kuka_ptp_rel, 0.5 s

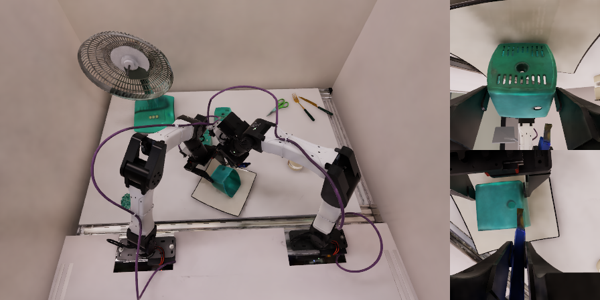R joints 49 100 88 -53 1 0, 254 -11 167, 29 33 -90, 76 -65 1, 13. L joints -27 115 84 -62 26 -80, 264 51 82, -25 -36 -90, 80 -60 1, 78. Camera -210 42 964, 55 -3 -84, -5 -100 0

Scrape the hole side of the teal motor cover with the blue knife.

R: PTP_REL {A1 0.07, A2 -0.07, A3 -0.28, A4 0.17, A5 0.06, A6 0.08}
R: GRIP(0.0)
L: GRIP(54.6)
